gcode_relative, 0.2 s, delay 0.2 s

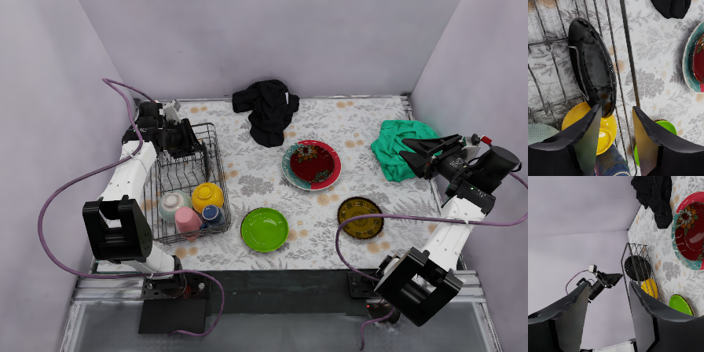R 284 -335 308, 88 45 -17, -13 -13 -98, 42. L 380 250 183, 58 -36 -73, 2 -89 45, 32. Camera -181 17 960, 51 2 -86, 0 -100 -3

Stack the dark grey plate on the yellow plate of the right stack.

T1 G91 G1 X0.0 Y0.0 Z0.0 A0.0 B0.0 C0.0 S42.3
T2 G91 G1 X2.4 Y-4.7 Z-10.4 A0.0 B0.2 C0.0 S32.2
